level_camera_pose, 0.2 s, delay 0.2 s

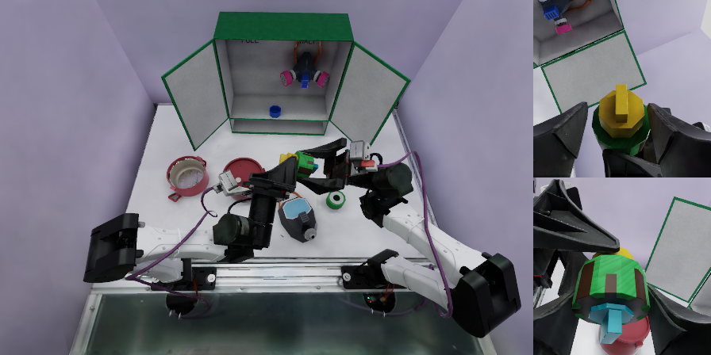R 79 503 316, -95 -29 9, 17 -25 95, 62. L 42 493 314, 17 -26 95, 25 -92 -29, 63. Camera 850, 0 87 49, 100 0 0
R520626329405471509517475595062 L510623329517474595525408471063

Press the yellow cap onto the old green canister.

R520626329405471509517475595021 L509622328517475595526408472062
